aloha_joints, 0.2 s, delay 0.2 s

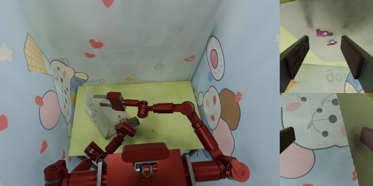R joints -162 -114 154 -61 -57 11 -90, 481 257 282, 24 96 -14, -3 -14 -99, 94. L joints 46 107 133 83 19 -107 -58, 438 119 38, 62 24 -75, -36 93 -1, 44. Camera -98 20 1218, 55 -3 -84, -7 -100 -1
[0.799, 1.872, 2.327, 1.440, 0.336, -1.872, -1.019, 0.47, -2.821, -1.997, 2.687, -1.070, -1.001, 0.197, -1.578, 1.00]

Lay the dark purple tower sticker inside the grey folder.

[0.761, 1.956, 2.481, 1.481, 0.235, -2.159, -1.272, 0.47, -2.821, -1.997, 2.687, -1.070, -1.001, 0.197, -1.578, 1.00]
